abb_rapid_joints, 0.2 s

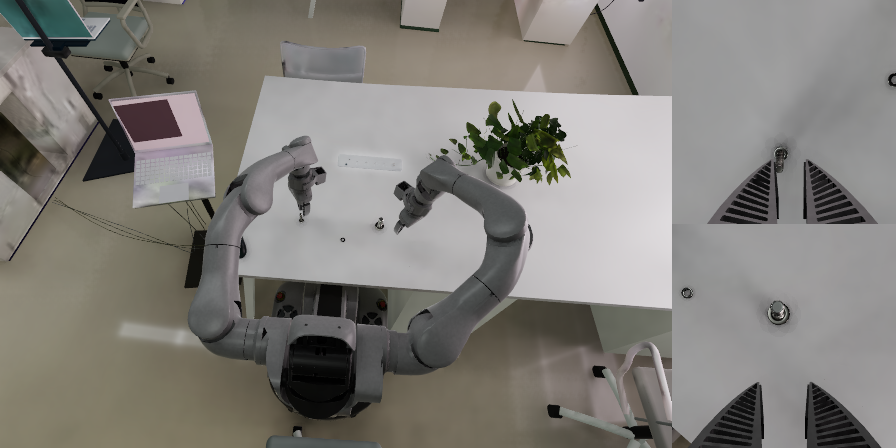R joints 39 -43 -138 -92 103 -58 10, 533 -244 129, 11 8 -99, 65 -76 1, 43. L joints -22 5 139 -52 -86 57 -44, 596 136 94, 0 0 -100, -81 -59 0, 26. Camera -170 -23 1293, 51 2 -86, 8 -100 3
T_ROB_R: MoveAbsJ [38.5,-42.6,-138.2,-92.2,103.3,-58.2,10.4], vmax, fine, tool0;
T_ROB_R: g_MoveTo 43.2;
T_ROB_L: MoveAbsJ [-22.3,4.6,139.4,-52.1,-86.4,57.0,-44.4], vmax, fine, tool0;
T_ROB_L: g_MoveTo 26.2;

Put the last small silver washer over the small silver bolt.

T_ROB_L: MoveAbsJ [-23.7,2.4,136.6,-55.5,-89.1,59.1,-40.5], vmax, fine, tool0;
